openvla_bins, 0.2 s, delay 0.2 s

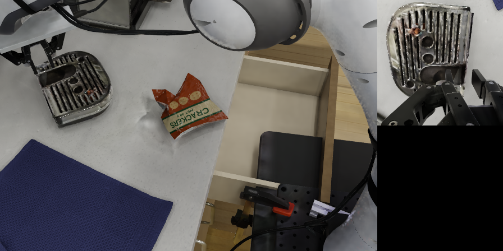R -298 -125 960, 2 57 82, -88 40 -26, 32. Camera 968, 0 -63 -77

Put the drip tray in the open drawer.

126 131 131 124 128 130 90
